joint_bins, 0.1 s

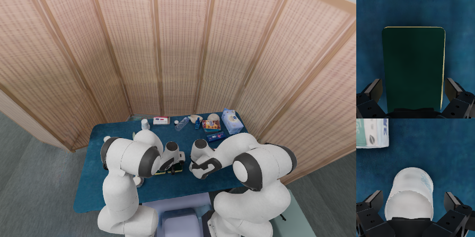R joints -37 9 53 -159 -26 163 80, 353 -106 58, 1 -1 -100, -99 -11 -1, 85. L joints -6 16 -17 -153 23 168 -5, 356 61 18, 0 0 -100, -99 -10 0, 85. Camera -81 59 1148, 63 -4 -78, -3 -100 3

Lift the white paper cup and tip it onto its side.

128 128 128 128 129 128 127 254 129 128 127 128 127 128 129 255
